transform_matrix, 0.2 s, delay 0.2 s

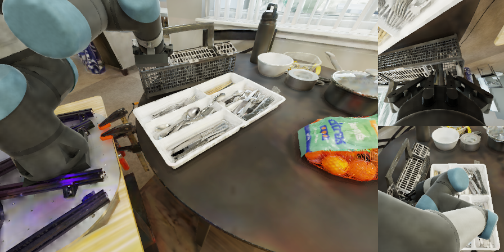R 379 179 166, 25 69 -68, -93 37 3, 23. Camera 206 -394 382, 33 63 -70, 87 -49 -3
matrix: -0.271 -0.929 0.251 0.379 -0.619 0.368 0.693 0.179 -0.737 0.032 -0.675 0.166; gripper: 0.023

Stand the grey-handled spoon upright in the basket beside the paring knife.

matrix: -0.269 -0.929 0.256 0.367 -0.621 0.370 0.691 0.145 -0.737 0.027 -0.676 0.209
